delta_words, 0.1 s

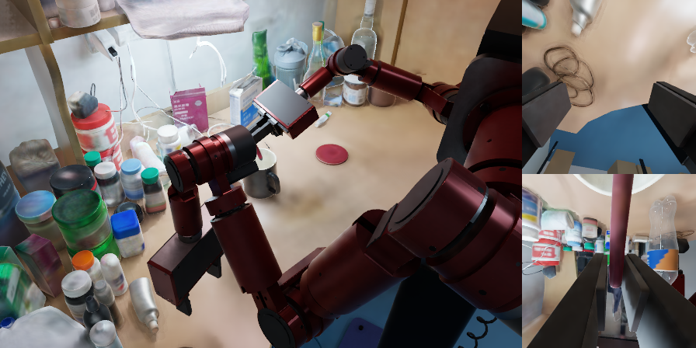R -20 619 834, -76 42 -49, 54 0 -84, 12. L -109 657 436, 0 100 1, 52 0 86, 77. Camera 798, 0 66 75, 100 0 0

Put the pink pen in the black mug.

R right 11 down 33 away 5 tipaway 0 close 5
